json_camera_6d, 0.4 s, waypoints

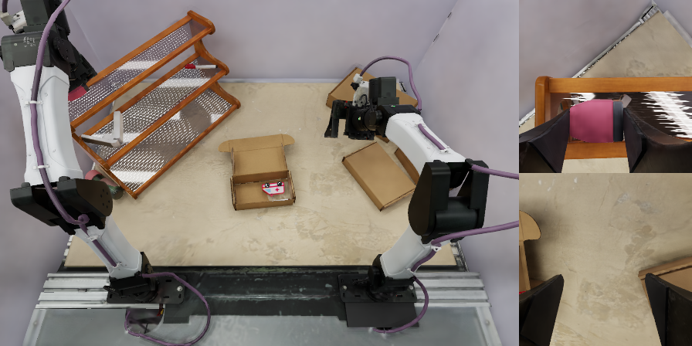R 245 -121 904, -29 -12 95, 95 4 30, 87. L -446 -208 702, -58 -13 81, 65 -67 35, 53. Camera 861, 1 -48 -88
{"right": {"position": [0.245, -0.121, 0.904], "rotation": [0.071, -0.992, -0.108, 0.953, 0.035, 0.301], "gripper": 0.087}, "left": {"position": [-0.446, -0.208, 0.702], "rotation": [-0.498, -0.727, -0.472, 0.648, -0.674, 0.355], "gripper": 0.053}}

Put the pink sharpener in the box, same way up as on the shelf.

{"right": {"position": [0.245, -0.121, 0.904], "rotation": [0.070, -0.991, -0.110, 0.953, 0.034, 0.302], "gripper": 0.087}, "left": {"position": [-0.340, -0.141, 0.671], "rotation": [-0.475, -0.761, -0.441, 0.679, -0.636, 0.365], "gripper": 0.038}}
